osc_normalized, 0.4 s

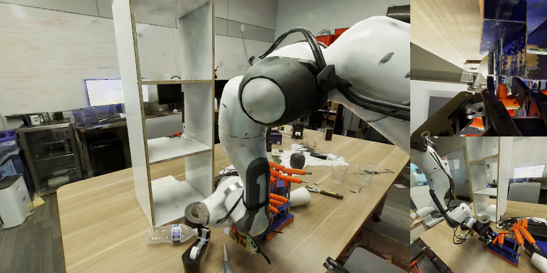R 486 -174 95, -3 -92 -40, 100 0 -8, 23. Camera 75 429 627, 78 -55 -29, -58 -81 -1

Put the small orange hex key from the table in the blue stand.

[0.008, 0.147, 0.066, 0.000, 0.000, 0.000, 0.45]
